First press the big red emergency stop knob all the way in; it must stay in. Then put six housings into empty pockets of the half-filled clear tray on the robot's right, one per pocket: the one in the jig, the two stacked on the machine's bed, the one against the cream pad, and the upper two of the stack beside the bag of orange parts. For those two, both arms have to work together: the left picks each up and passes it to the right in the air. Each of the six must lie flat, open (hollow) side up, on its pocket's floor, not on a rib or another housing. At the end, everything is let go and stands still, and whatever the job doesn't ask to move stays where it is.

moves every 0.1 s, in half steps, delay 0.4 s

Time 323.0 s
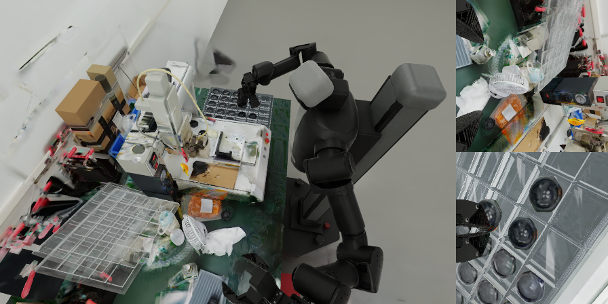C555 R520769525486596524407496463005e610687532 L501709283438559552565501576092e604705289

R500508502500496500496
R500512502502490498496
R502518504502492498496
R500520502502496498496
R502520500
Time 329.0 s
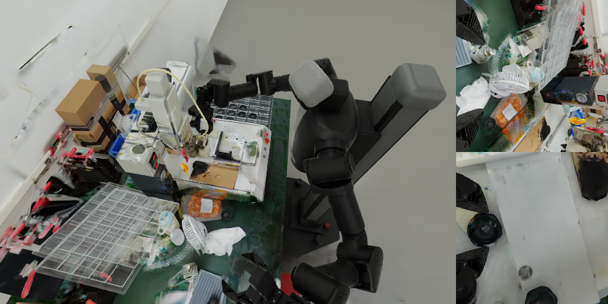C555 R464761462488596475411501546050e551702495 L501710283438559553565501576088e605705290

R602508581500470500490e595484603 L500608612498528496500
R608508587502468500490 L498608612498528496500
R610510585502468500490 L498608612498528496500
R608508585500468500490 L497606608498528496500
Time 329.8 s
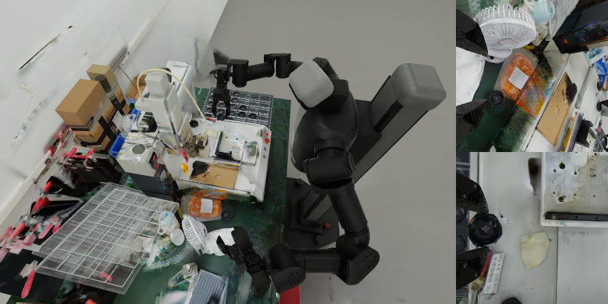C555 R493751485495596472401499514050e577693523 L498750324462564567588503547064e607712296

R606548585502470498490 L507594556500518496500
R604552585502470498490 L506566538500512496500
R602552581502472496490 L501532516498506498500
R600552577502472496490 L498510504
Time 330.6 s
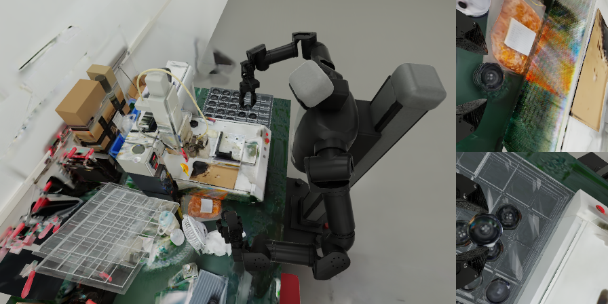C555 R534765517508596474406498465050e607674536 L499784349483567573597500522064e594718298

hold
hold
hold
R502508500504500502490 L500512508
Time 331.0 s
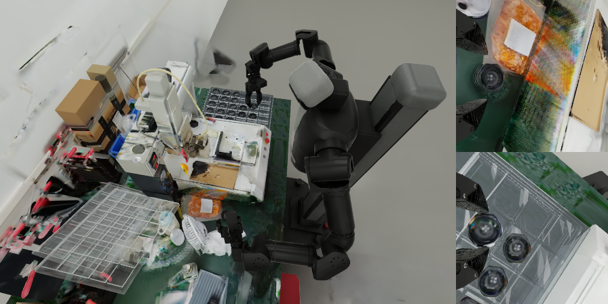C555 R543769524511596475410500457050e609672536 L499784349483567572597500522064e593718298

R504516500508500504490 L499524516
R506520500 L501530522
R504520500 L499532524
R500520500 L499528522
R500520498 L499522518
R502512498500500500514 L499512510502500500476
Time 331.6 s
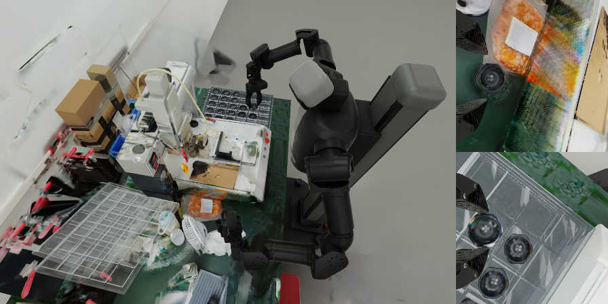C555 R543771524510597478409499458050e610671536 L498787350483567572597501523064e593719299

R502504500 L500504506502500500476
L500500502502500500481
R500500500500500500495 L500500502502500500490
R500500500500500500492 L500500502500500500490
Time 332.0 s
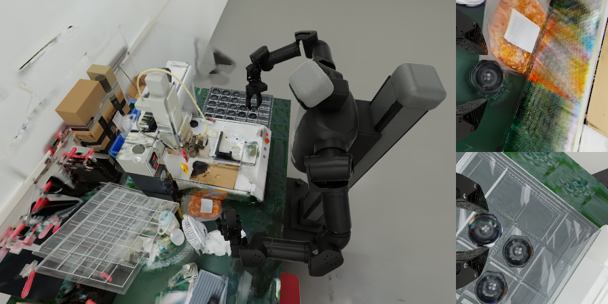C555 R543775524510597479410500457051e609673536 L498793354483567572597500522062e591721301

R500500502500500500493 L502500502500500500490
L502500502
hold
hold
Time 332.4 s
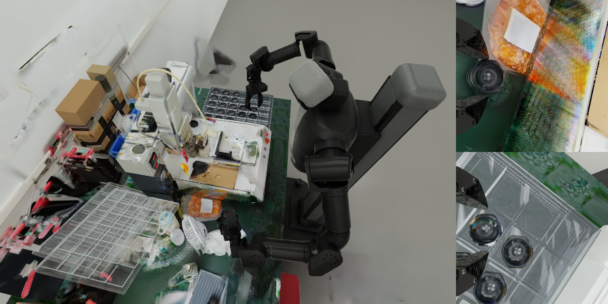C555 R543775524510597479410500457059e609673536 L498793354483567573597500523051e591722301

hold
R500480498 L500476500
R498458498 L500454500
R485444473498508500510 L496416498500506502490
R471440443494514500510 L496392496500508502490
R461436410492518500507 L492370496500510504490
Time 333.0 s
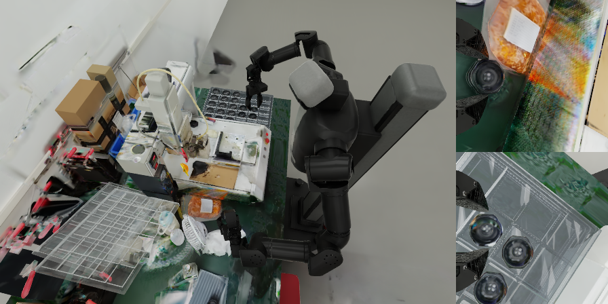C555 R543775524510597478410500457054e610672536 L498793354483567572597500523051e591721301

R455434398492522500500 L496364498498514502490
R452434386490520500500 L497372514498514502490
R450434386488520501500 L496380532498514504490
R450436382488520501500 L501400564500514504490
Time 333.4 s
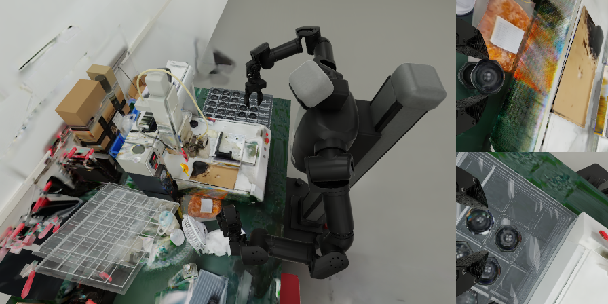C555 R540764516509596475406500465062e611668536 L498776354486566573598499519051e592718297

R450438382490522500500 L504414584500514504490
R448442378488520503500 L511432610500516504490
R448442378488520503500e433590475 L510442622500516504490
R450442378488522503500e414592462 L517454633500516502490
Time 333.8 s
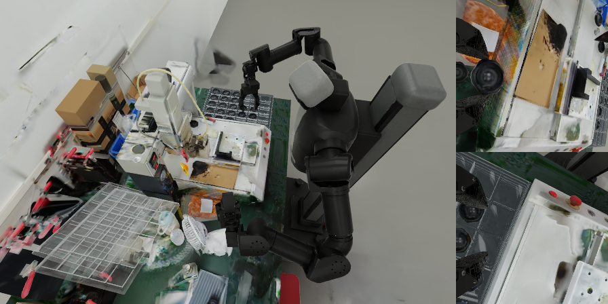C555 R532753497506595468402499481063e609669536 L499754357493567574599498511051e588713292

R448442374488522503500 L517462635500516502490
R450444382490518502500 L521470637500518502490
R454448386490516502500 L519478637500518502490
R468460418492512500500 L521486639502518502490
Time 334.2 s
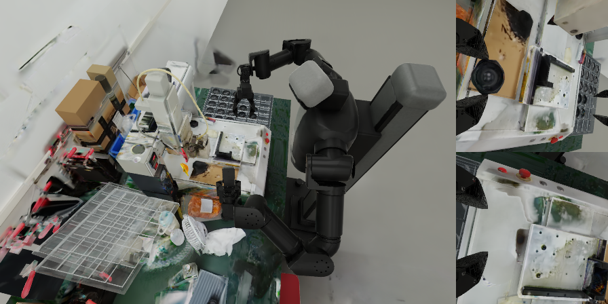C555 R521741471499592461400500501063e596683532 L501740380499567574600499502051e572713294

R479472441494508500500 L521494641502516502490
R489486473 L519500633500514500490
R496494490 L520502629500514500490
L513502595500510500490
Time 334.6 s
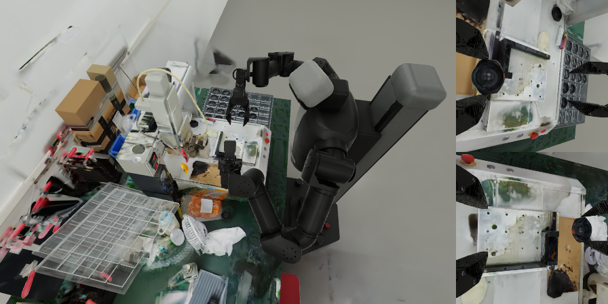C555 R511731449493589455401500517063e577694523 L504735407506567574600499492051e553715305

L511502566500508500490
Re500490506 L499502530
Re500490506 L498500508
L494500498
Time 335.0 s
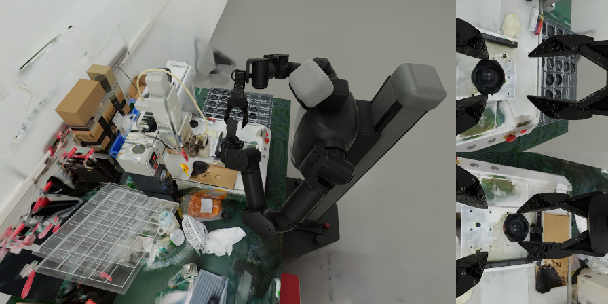C555 R509729444491588454402500520063e570694520 L508735433513567574598500483051e539718323

L494500498
L494500498
L494500498
L496500500
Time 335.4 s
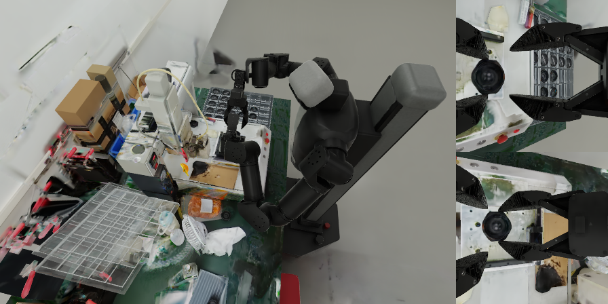C555 R509728444491588454402500520063e570693520 L509735439515566573598500480051e537718329

hold
hold
hold
hold
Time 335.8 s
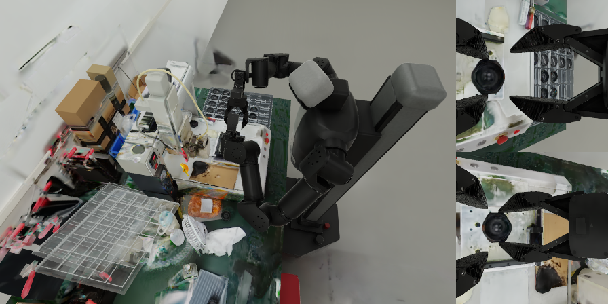C555 R509729444491588453402501520063e570693520 L509735439515567573598500480051e537718329

R502510494
R501520488500498502500
R503528482
R503530480
R503526482
R501522484
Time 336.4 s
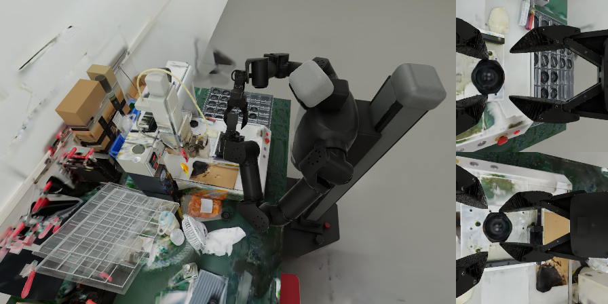C555 R509730444490588454402500520063e570694520 L509735439514567573598500480051e536718329

R500512490500500500477
R502504494500500500477
R500500498500500500482
R500500498500500500489
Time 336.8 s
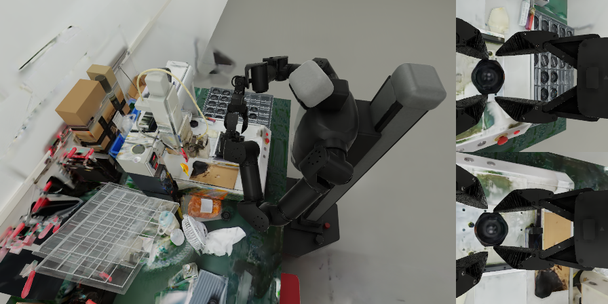C555 R509735441490588454402500519063e571696518 L509735439514567573598500480051e536718329

R500500498500500500489
R500500498500498500489
L500500500500500500514
L500500498500500500513
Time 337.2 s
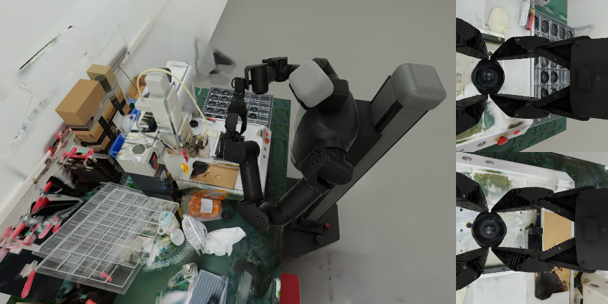C555 R509736440491588454402500520052e570697518 L509735439514567573598500481051e536718329

R505502520500496500490 L497484482500500500510
R510504544500492500490 L494472464
R528514577500488500490 L486476429500496502500
R543520592500484500490 L485488403500492502500
R563532605502484498490 L484510379500488500500
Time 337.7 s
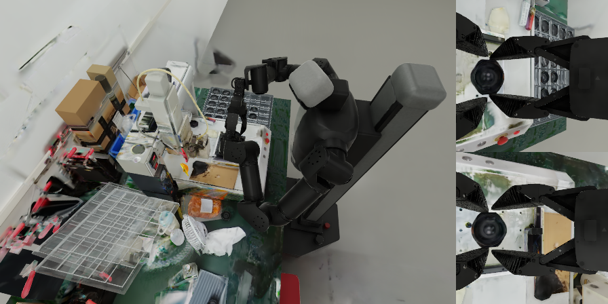C555 R509736440491588454402500518052e572697519 L509735438515567573598500480061e537718327

R578540608502484498490 L485524367500488500500
R584544612502484496490 L485532359498486500500
R584544612502484496490 L485532361498486500500
R584548612502484496490 L487532360498486500500
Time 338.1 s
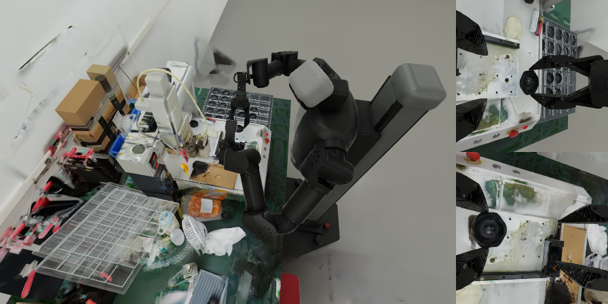C555 R514738452495588453400499508052e584694526 L507731426513567573598500483063e539716319

R586552614504484496490 L485536357498486500500
R586560610504484496490 L483538357498484498500
R585568604504484494490e498436496 L485538357498484498500
R577576594504486494490e494482498 L488544370498486498500
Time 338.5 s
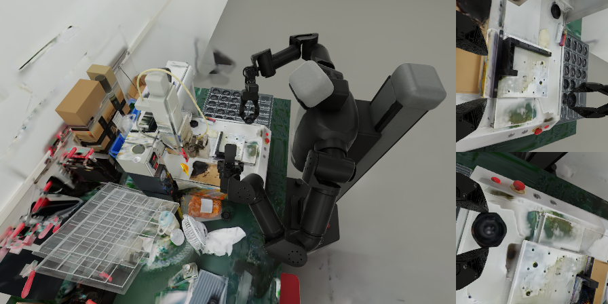C555 R532746475502588452400498492052e608673536 L504737397506566575600501491063e561714299

R571580589502486496490 L486554383498484498500
R553562561500490498490 L491572404498484498500
R536544544502494498490 L494584420498486498500
R515518519 L497602446500486496500
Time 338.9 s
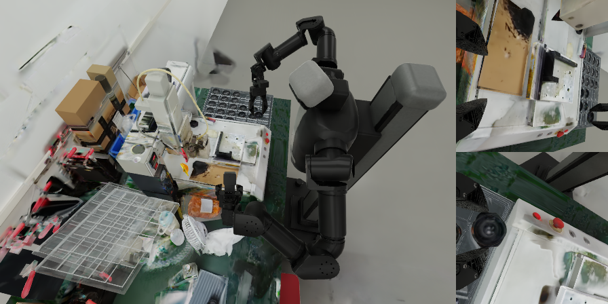C555 R547758495509588454402498478052e612655536 L501743370500566575600501499063e579710290

R504506506 L498614462500486498500
L505626486500488496500
L506630498500488496500
L506598504502492498500
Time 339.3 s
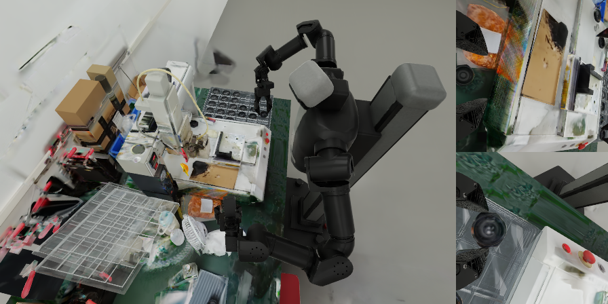C555 R557769507513589456404500471052e612659536 L499757352493567574600501508063e588712291

L506568502502494498500
L500532500
L500510500
hold
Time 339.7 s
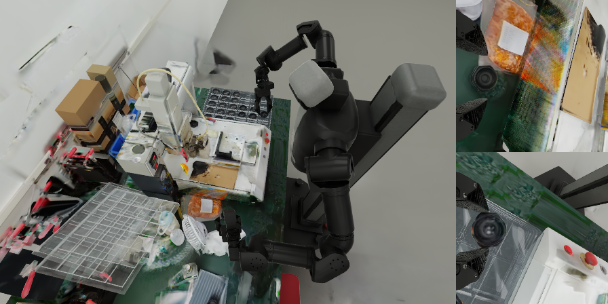C555 R557769507513589455404500471052e612660536 L498779349487567573599501516063e591716295

hold
hold
R502508500496500498490 L498512504
R502518500492500498490 L497524512
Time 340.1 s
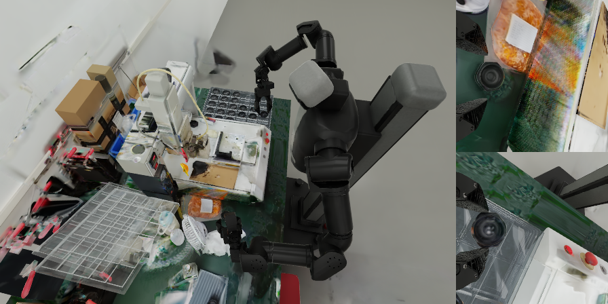C555 R557769507513589456404500471052e612660536 L499787349486567573598500519063e591719298

R500524498 L499530520
R498522500 L497532520
R498512500500500500514 L497528518
R498504500 L499524516
L500512508500500500477
R498500500500500500495 L500506504500500500477
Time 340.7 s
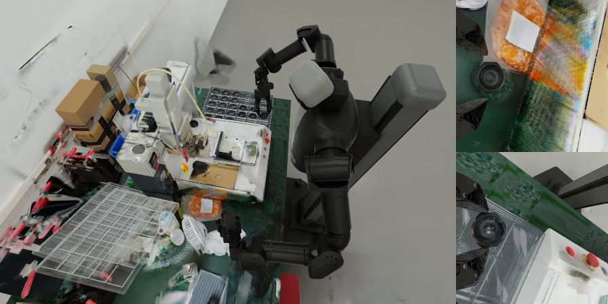C555 R557772507514587453404500471052e613665536 L498791351486567573598500519063e590720299

R498500500500500500492 L500502500500500500482
R498500500500500500493 L500502500500500500489
L502502500500500500489
L502502500500500500489
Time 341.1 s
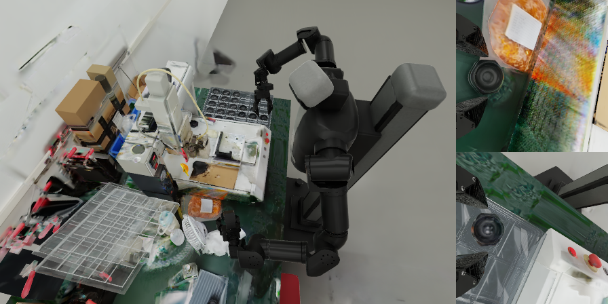C555 R557774507514587452404500471063e613667536 L498795354486567573598500519055e588722301

hold
hold
R498478498 L502478500
R498456496 L500456498
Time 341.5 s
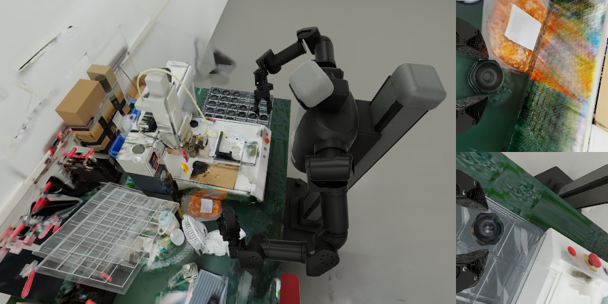C555 R557774507514587452404500471056e613666536 L498795354486567573598500519052e588722301

R476438467502508500508 L496412500500504500490
R457430438502516500508 L496386500500508502490
R443422411500516502506 L494364500498512504490
R435422405500518502500 L498360500498512502490
R429428397500516502500 L497364516500514504490
R427434396500516502500 L500376532500514504490
